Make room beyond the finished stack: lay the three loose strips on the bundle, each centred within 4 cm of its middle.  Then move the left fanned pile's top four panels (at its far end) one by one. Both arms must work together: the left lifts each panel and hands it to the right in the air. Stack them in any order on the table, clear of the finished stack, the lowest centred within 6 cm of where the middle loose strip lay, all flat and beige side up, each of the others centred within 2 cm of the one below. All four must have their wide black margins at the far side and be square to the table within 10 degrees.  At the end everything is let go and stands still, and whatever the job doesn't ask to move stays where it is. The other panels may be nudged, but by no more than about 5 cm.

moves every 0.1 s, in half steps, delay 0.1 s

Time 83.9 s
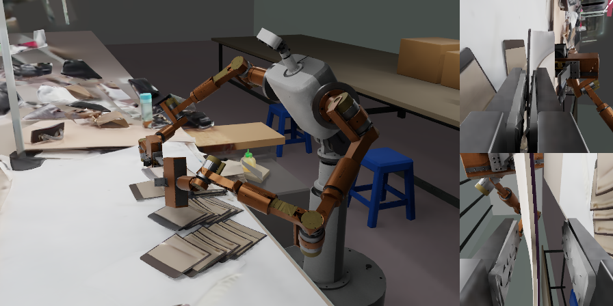C520 R436665654540506409498600505012e437656799 L441658612449530581495406532001e553649516 E492557

hold
hold
hold
hold
L500500500500500500535
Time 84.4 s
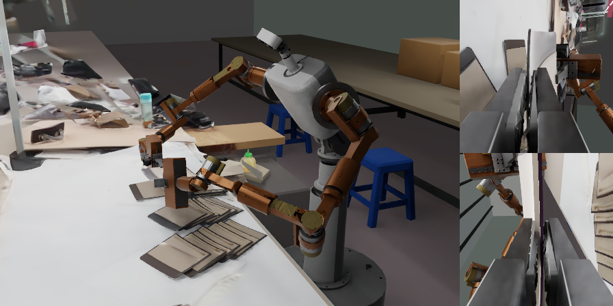C520 R436664653540505408498600505002e437656799 L441658611449530581494405532001e553650516 E492557

L499500502500500500535
L499498502500500500518
hold
hold
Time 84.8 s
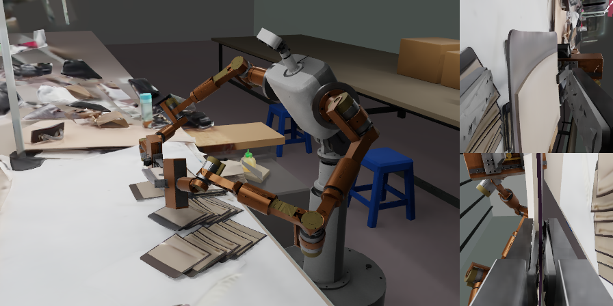C520 R436664653540506408498600505001e437656802 L441659611449530580495406532036e553650516 E492557

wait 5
R479524532504500501499e500496523
R428582620514504504499e507488584
R377636726521510506499e518472652
R416592662516508502499e516478605
R424580695517508505499e520460613
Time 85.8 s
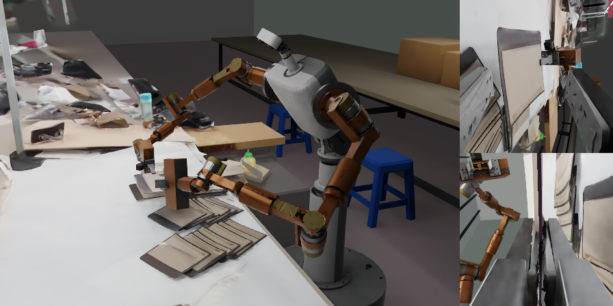C520 R422683681536516408496599515001e439652817 L441659611449530580495406532036e553650516 E492557

R415578778520506509499e528428648
R438556693517506505499e518446598
R465522650513502505499e515450568
R472510633509500506499e512452557
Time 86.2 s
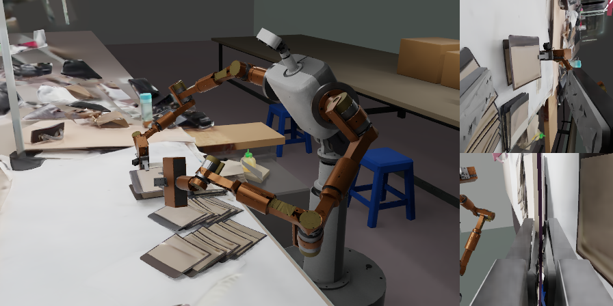C520 R409695723532528410492596527001e444643839 L441658613450530581496405532036e552650516 E492557

R483506568506500501499e504474526
R499500512
hold
hold
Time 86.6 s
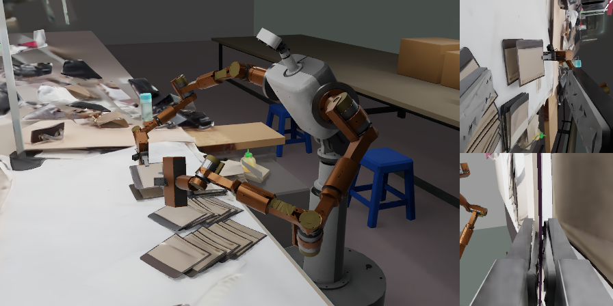C520 R405696737532532411490595530001e445638845 L441658613450530581496405532036e551649516 E492557

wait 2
R500510498502500500499
R500524498
R500528498503500503499
R500528498
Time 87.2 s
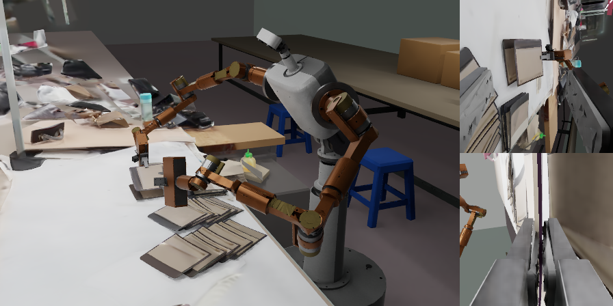C520 R405698736531533411490595531001e445639844 L441658613450530581496405532036e552649516 E492557

R500522500504500501499e512530493
R500522500516500504514e506510501
R500526500527500509509
R498522500530500512507
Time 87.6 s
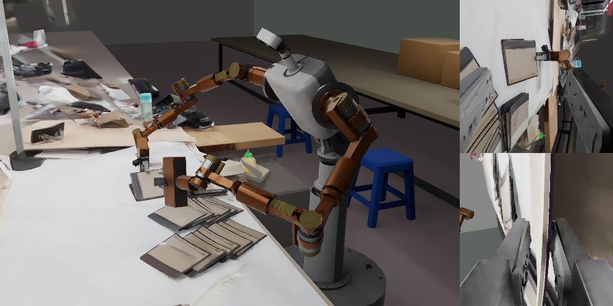C520 R406705736530544415487590542011e445640844 L441658613449530581496405532036e552649516 E492557

R498516500530498512505
R498514500530498512507
R498514500530500514505
R499512498524500510505
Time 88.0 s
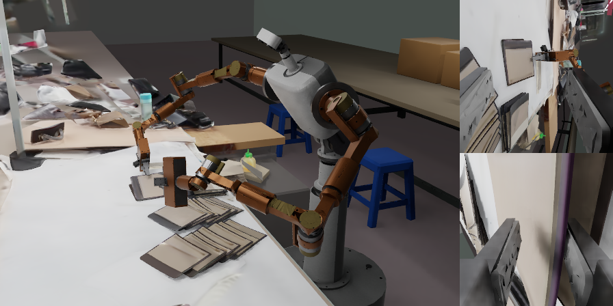C520 R406708736527562426481579558020e443634845 L441658613449530581496405532036e552649516 E492557

R499510498518498509500
R494502509509498504509
R491498520502500500508
R489500526
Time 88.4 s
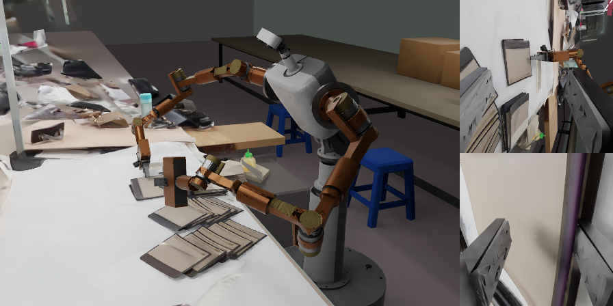C520 R405710737524570433477571567031e441630844 L441658612449530581496405532036e552649516 E492557

R493500519
R497490514502500500508
R495478513500500500508
R495474511
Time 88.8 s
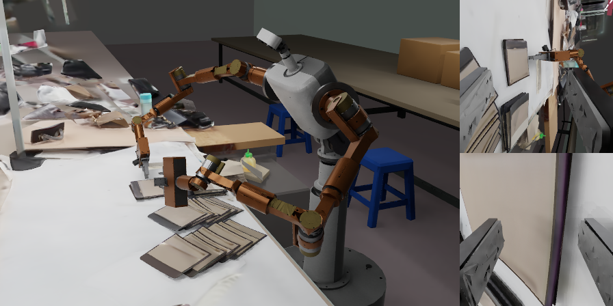C520 R404708742524571433477571567040e441627846 L441658612449530581496405532036e552649516 E492557

R495474511
R495474511
R496484507
R496484507501500502505
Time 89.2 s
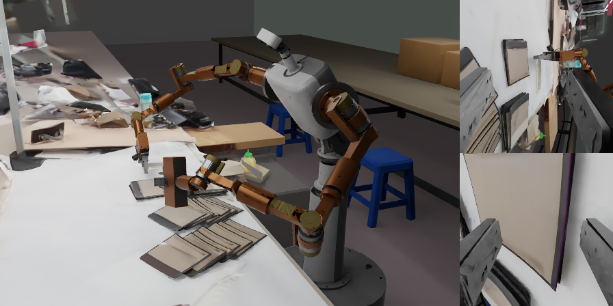C520 R403704744524571433477571567040e442623848 L441658612449530581496405532036e552649516 E492557

R496476509502500500505
R495472511
R497484505
R500496500
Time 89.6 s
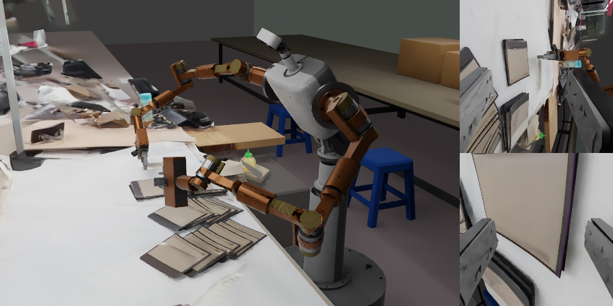C520 R402700746524571434477570567045e442621849 L441658612449530581496405532036e552649516 E492557

hold
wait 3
R505496472492498498500e498512491
R522482405475498494500e490540468
R548458320455496489500e479572435
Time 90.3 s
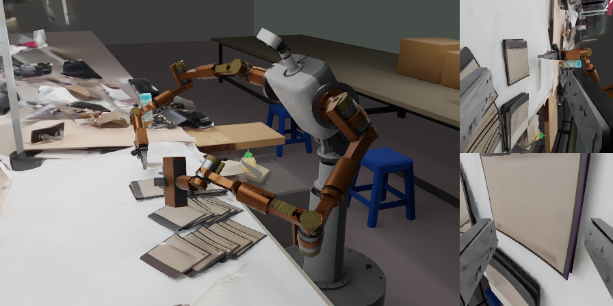C520 R403698741525567430478574564045e441623847 L441658613449530581496405532036e552649516 E492557

R570430266444494484500e473590402
R586400243441494479500e471592377
R597378246442492475500e474582359
R596376285450492477500e479562363
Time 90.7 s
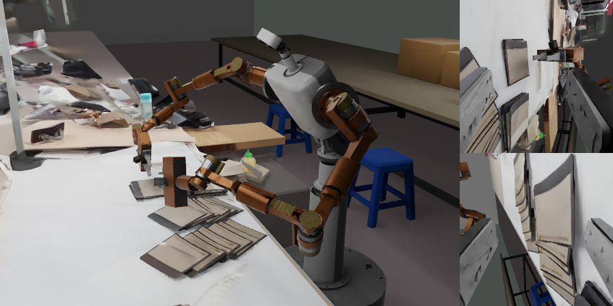C520 R421678686535526410490597524045e436641825 L441658613449530581496406532036e552649516 E492557

R587392330461492482500e487544381
R557430399478494488500e493522424
R523472460493498496500e498508468
R504494493
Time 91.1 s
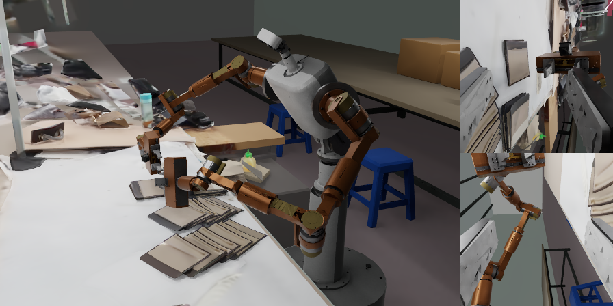C520 R433663661541505409498600505045e433648806 L441658612449530581495406532036e553649516 E492557

hold
hold
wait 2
L505534464496494493500e520496489
L525614372483480477500e572490461
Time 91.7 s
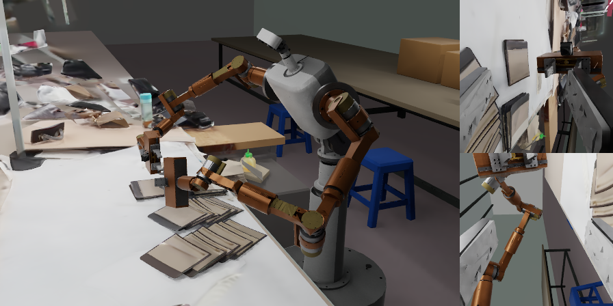C520 R433663661540505409498600505045e433648805 L441660610448531580493406533036e557649514 E492557

L563692274471466459500e623476439
L550630344480476472500e585480460
L574624329477476469500e588468460
L610642285469472461500e607450455
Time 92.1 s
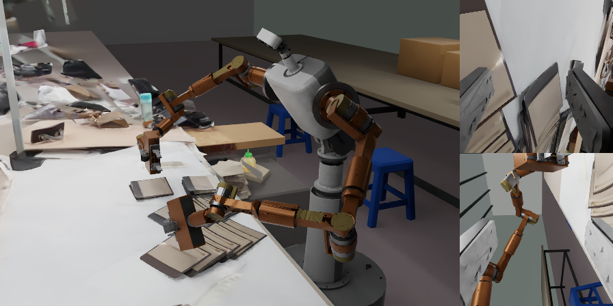C520 R433663661540505409498600505045e433648806 L451688576445554564467416543036e572645506 E492557

L601614317473478468500e586454464
L547542427491490487500e536478487
L509508488
hold
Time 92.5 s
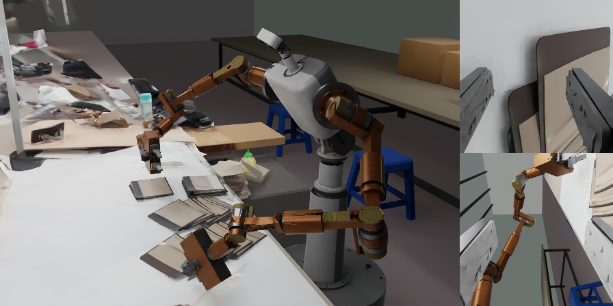C520 R433663661541506409498600505045e433648806 L467706548448571548448429548036e586639501 E492557

hold
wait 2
L492506508
L486512515
L483514518
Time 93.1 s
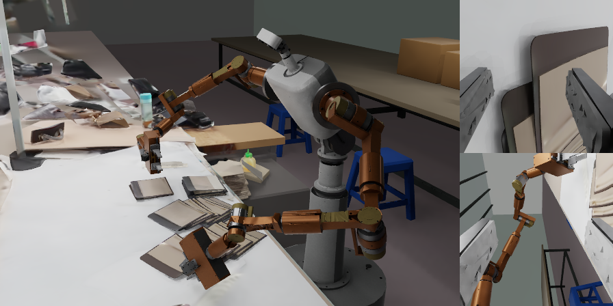C520 R433663661541506409498600505045e433648806 L465706550448571549448429548036e585640501 E492557

L483514518
L483512518
L485516517
L485518517
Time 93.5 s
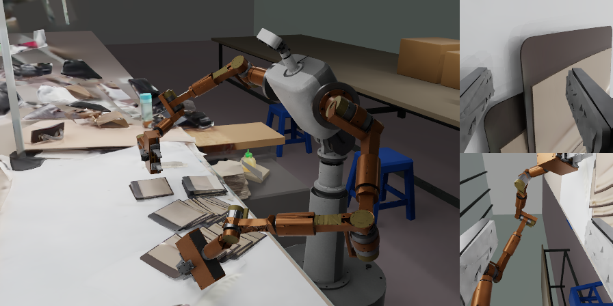C520 R433663661541506409498600505045e433648806 L462710554448570549448429548036e581643503 E492557

L486518515
L484510514
L484502514
L483500516
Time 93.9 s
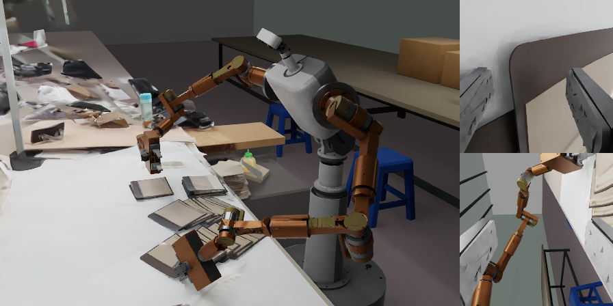C520 R433663661541506409498600505045e433648806 L459712556448570549448429548036e578645505 E492557

L483500516
L483500516
L483500516
L492496508506502508488
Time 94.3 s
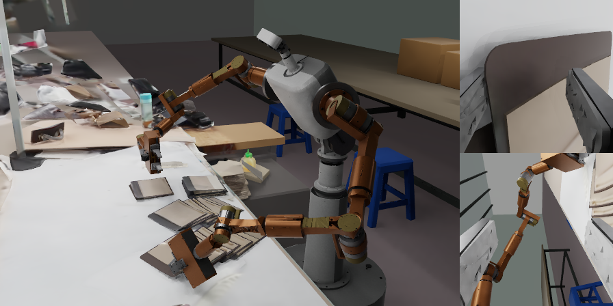C520 R433663661541506409498600505045e433648806 L456712559448570548448429548036e576647506 E492557

L500490500513502514488
L505488497518500517485
L502482499521498522488
L504480501523498522490
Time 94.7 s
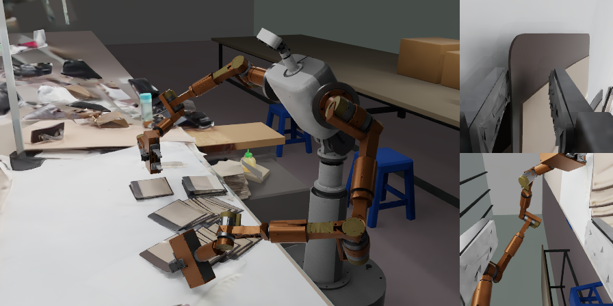C520 R433663662540506409498600505045e433648806 L454709560441559556458419541017e579651508 E492557

L502478501523500522492
L499476502522500518490
L498476506519500515493
L499486504510500509500
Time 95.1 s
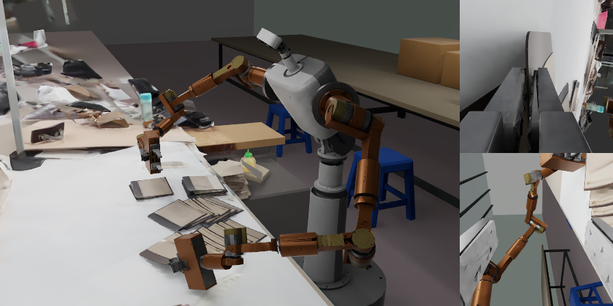C520 R433663662540506409498600505045e433648806 L454703560433539563472408528002e586660513 E492557

L499484502507500506500
L499474502506500508500
L499478502507500506500
L499478502505500505500
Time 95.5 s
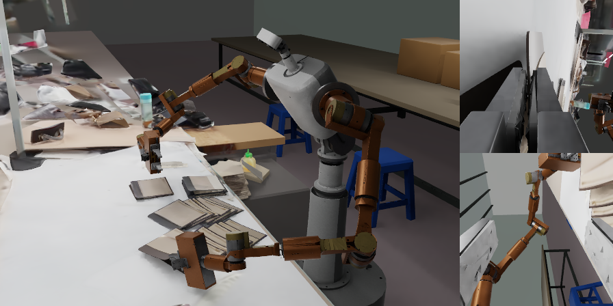C520 R433663662540506409498600505045e433648806 L454699560431532565477405522001e587663515 E492557

L499472502505500505500
L500472500505500505500
L500476500505500505500
L500488500
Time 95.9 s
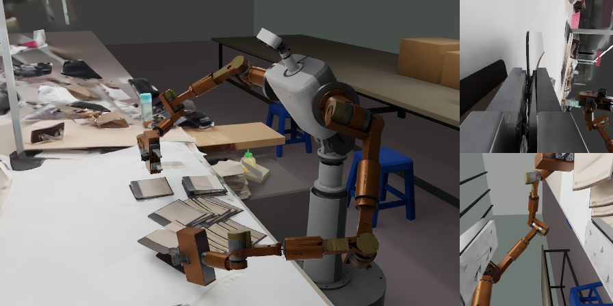C520 R433663662540506409498600505045e433648806 L454694560430527566481404519001e588664515 E492557

hold
hold
hold
L492488516499502502500e490496497
L470462558500508506500e464492497
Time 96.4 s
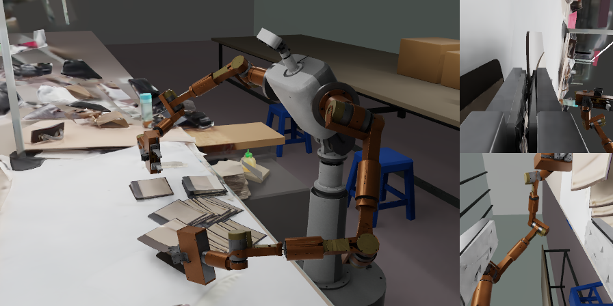C520 R433663662540506409498600505045e433648806 L454693561430526567482403518001e587664515 E492557

L450428605501516513500e431484497
L443402640502522517500e406474496
L449390656501524519500e395464497
L462394655500524516500e397456500
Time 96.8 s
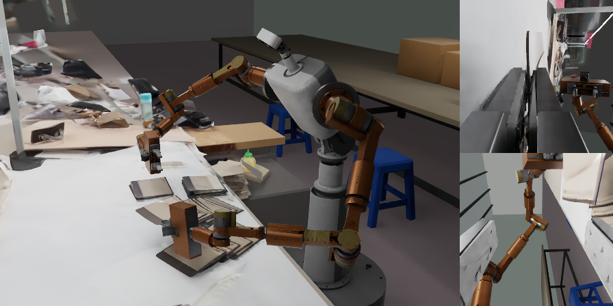C520 R433663661541506409498600505045e433648806 L445678584437519575493402518001e574660515 E492557

L477408637496522514500e407452501
L487430604497518512500e427458502
L495458561498510508500e456472501
L498484522e484488500
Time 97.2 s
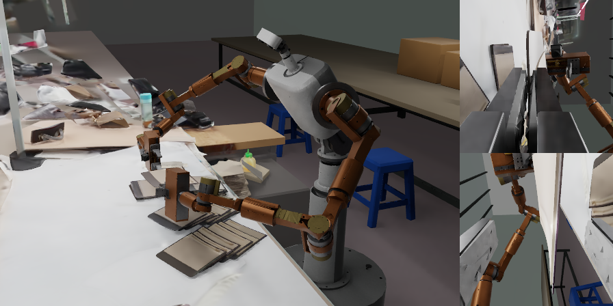C520 R433663662540506409498600505045e433648806 L441662611447515584505402520001e557652515 E492557

L499496504
hold
hold
hold
R504502493500500500488
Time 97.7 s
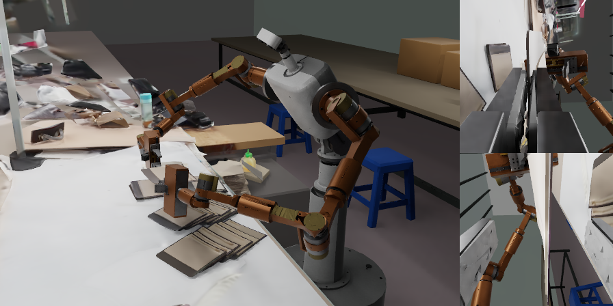C520 R433663662540506409498600505045e433648806 L441660612447515584506402521001e555650515 E492557

R505504489500500498488
R505502487
R505502487e516530487
R505502489e518534486
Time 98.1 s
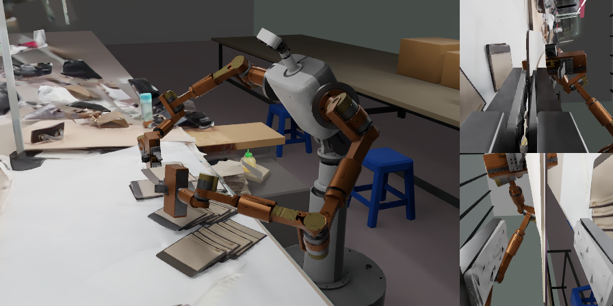C520 R434663660540505408499600505034e434650805 L441660612447515584506402521001e555650515 E492557

R506506491
R506504493
R504502493500500500488
R502502492500500500488
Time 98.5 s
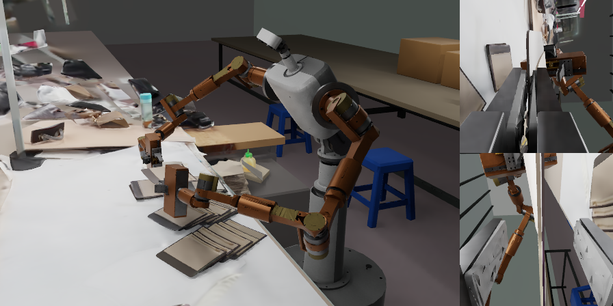C520 R435664658540505409499600506030e436654803 L441660612447515584506402521001e555650515 E492557

R502502492
R504502493e508516492
R504500493e510516492
R504500493
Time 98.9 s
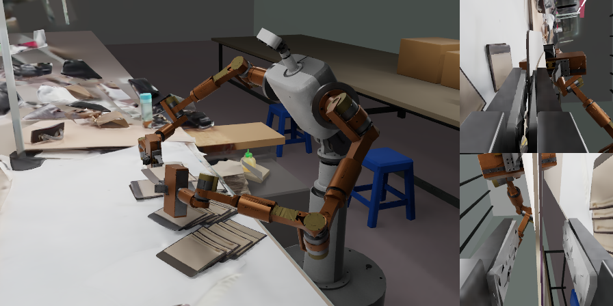C520 R435664656540506408499600506022e437655801 L441660612447515584506402521001e555650515 E492557

R504502493
R504502493
R502502492
R501500494
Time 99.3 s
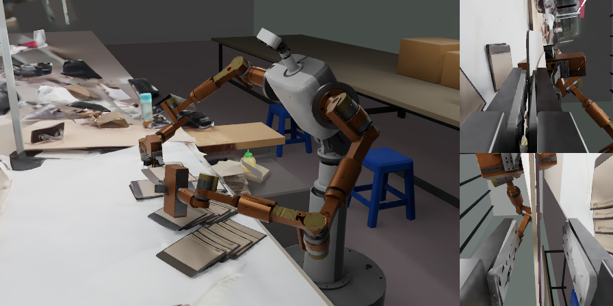C520 R436665655540505409499600505022e437656800 L441660612447515584506402521001e555650515 E492557

R503500497502500500478
R500500498502500500478
hold
hold
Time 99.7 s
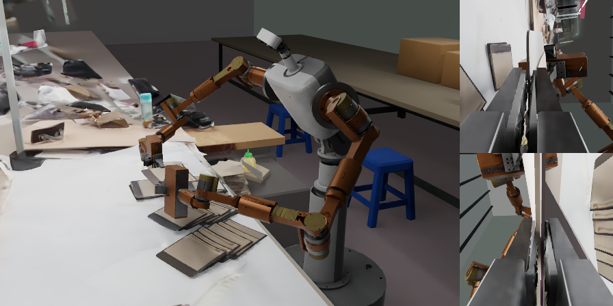C520 R436665654540506409499600506002e437656799 L441661612447515584504402520001e555650515 E492557

hold
hold
L500500500500500500535
L500500500500500500535
L500498500500500498518
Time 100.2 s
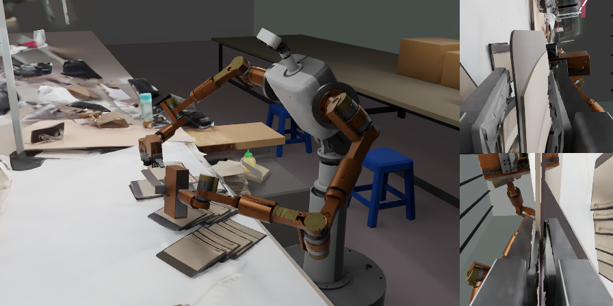C520 R436665654540506409499600506001e437656799 L441661612447515584505402521035e555650515 E492557

hold
hold
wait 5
R486514521502502500499e504500517
R451550578506504501499e507496560
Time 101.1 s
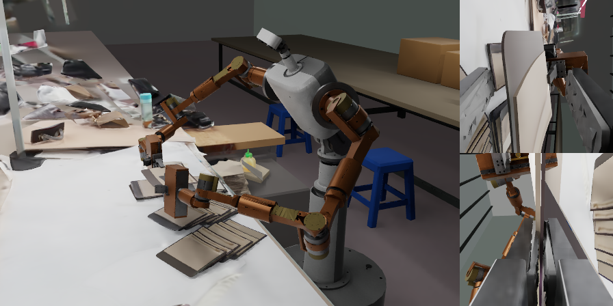C520 R436665654540506409499600506002e437656801 L441661612448515584505402520035e555650515 E492557

R418590650514508502499e513486609
R393606712520512503499e522470646
R395600750521510508499e527448658
R411574760520508509499e529430648
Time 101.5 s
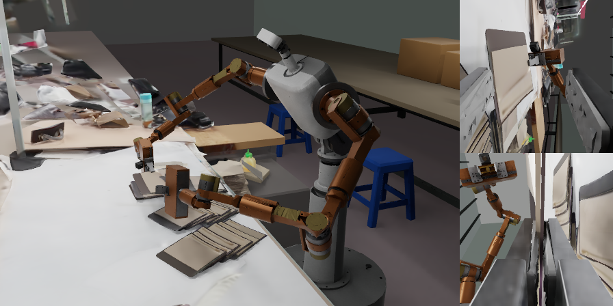C520 R416685695534519408495598518002e441649825 L441661611447515584505402520035e556650515 E492557

R433544739520506509499e527420627
R455518689517502506499e519426592
R475504613511500505499e512452551
R491500543e505480520
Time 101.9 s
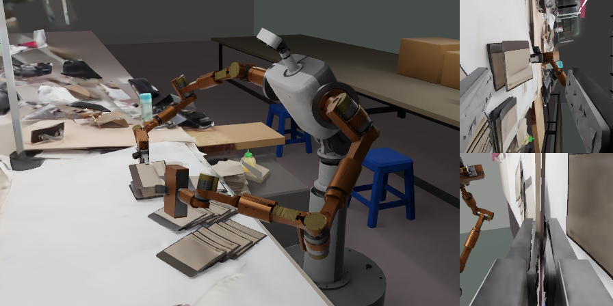C520 R406691733530531410491595529002e445638845 L441661612448515584505402520035e555650515 E492557

R498500508
hold
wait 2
R500510500
R500522498502500500499
